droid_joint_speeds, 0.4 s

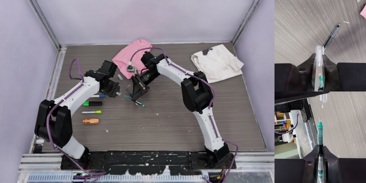R joints 33 135 112 -60 -63 -6, 288 61 115, -44 78 -45, 42 -26 -87, 9. L joints -24 92 67 -45 -9 -85, 323 153 109, 36 1 -93, 83 -46 32, 11. Camera -159 15 966, 49 3 -87, 0 -100 -3

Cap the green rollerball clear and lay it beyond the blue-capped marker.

[0.00, 0.00, 0.00, 0.00, 0.00, 0.00, 1.00, 0.01, 0.00, 0.00, 0.00, 0.00, 0.01, 1.00]
